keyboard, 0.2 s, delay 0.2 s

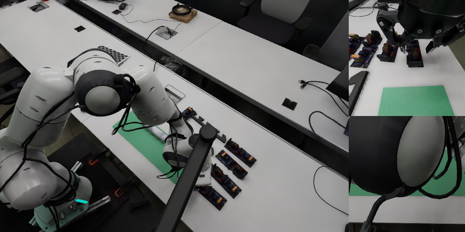R 131 927 258, 15 98 -13, -69 0 -73, 70. Camera 977, 0 82 57, 100 0 0

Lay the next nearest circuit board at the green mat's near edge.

> x1
